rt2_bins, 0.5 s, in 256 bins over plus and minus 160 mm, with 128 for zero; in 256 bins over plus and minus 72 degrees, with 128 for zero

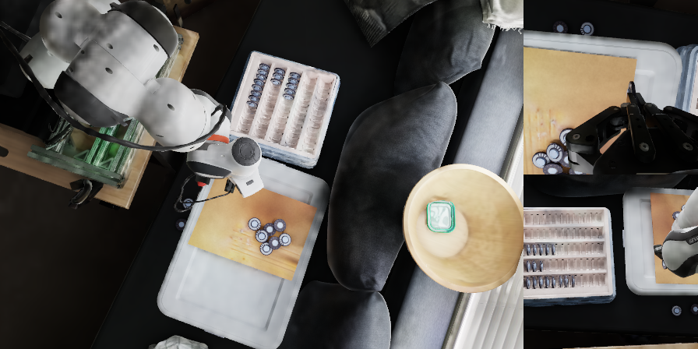R 370 -85 -91, -16 0 -99, -8 100 1, 6. Camera 553 -318 1200, -7 20 -98, 94 34 0

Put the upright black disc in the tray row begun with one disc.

0 133 238 109 129 121 127 255
